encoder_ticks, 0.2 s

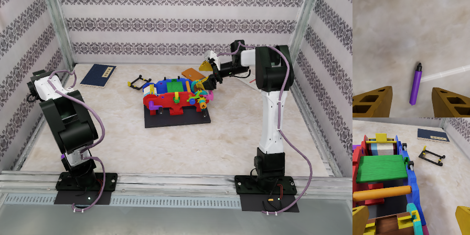R joints 8 116 85 -25 -63 -60, 436 -96 144, 13 91 -39, 99 -10 11, 88. L joints 35 59 45 -63 10 55, 169 390 105, 27 0 -96, -33 -94 -9, 37. Camera -534 -14 820, 73 2 -69, 2 -100 0
2136,3372,3010,1768,1329,1361,88,2443,2720,2558,1333,2161,2673,37

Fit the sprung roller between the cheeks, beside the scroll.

2126,3344,2981,1801,1309,1350,88,2598,2723,2504,1309,2247,2895,38
